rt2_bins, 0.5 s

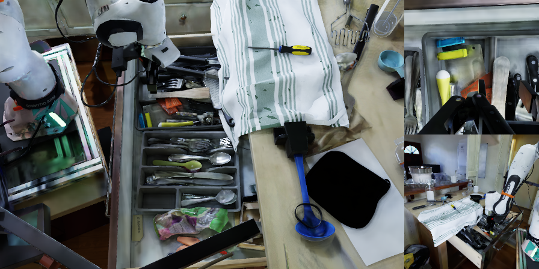R 313 -46 -71, -9 -1 -100, 36 93 -4, 46. Camera 208 -688 808, 18 42 -89, 92 -39 0

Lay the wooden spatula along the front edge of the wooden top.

0 126 131 118 127 127 125 123
